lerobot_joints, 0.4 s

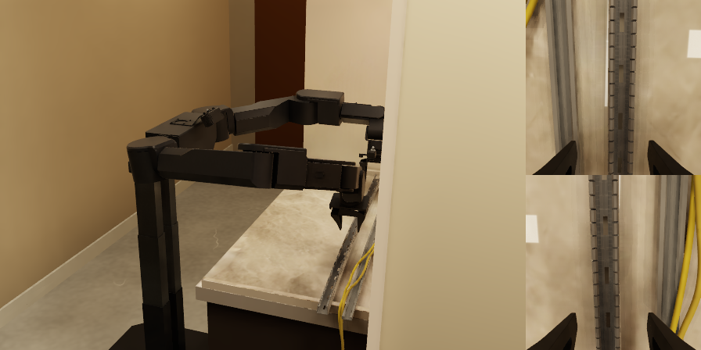R joints -99 17 111 -58 -92 52 59, 656 -59 86, 0 22 -97, 100 2 1, 48. L joints 96 -41 -100 41 40 -88 -14, 647 359 77, 2 -31 -95, -100 -3 -1, 48. Torso joints 87. Base. Camera 945 -1592 805, -32 88 -34, 94 34 0
{"right_j1.pos": -98.8, "right_j2.pos": 17.4, "right_j3.pos": 110.5, "right_j4.pos": -58.4, "right_j5.pos": -92.0, "right_j6.pos": 52.0, "right_j7.pos": 59.1, "right_grip.pos": 48, "left_j1.pos": 95.6, "left_j2.pos": -41.5, "left_j3.pos": -99.8, "left_j4.pos": 41.2, "left_j5.pos": 39.6, "left_j6.pos": -88.3, "left_j7.pos": -14.0, "left_grip.pos": 48, "t1.pos": 86.9, "forward.pos": 0.0, "left.pos": 0.0, "turn_left.pos": 0.0}

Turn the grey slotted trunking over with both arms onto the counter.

{"right_j1.pos": -95.3, "right_j2.pos": 17.4, "right_j3.pos": 110.5, "right_j4.pos": -58.4, "right_j5.pos": -87.2, "right_j6.pos": 50.5, "right_j7.pos": 55.5, "right_grip.pos": 44, "left_j1.pos": 91.1, "left_j2.pos": -41.5, "left_j3.pos": -98.5, "left_j4.pos": 43.3, "left_j5.pos": 33.9, "left_j6.pos": -83.8, "left_j7.pos": -7.0, "left_grip.pos": 44, "t1.pos": 86.9, "forward.pos": -0.1, "left.pos": 0.0, "turn_left.pos": 0.0}
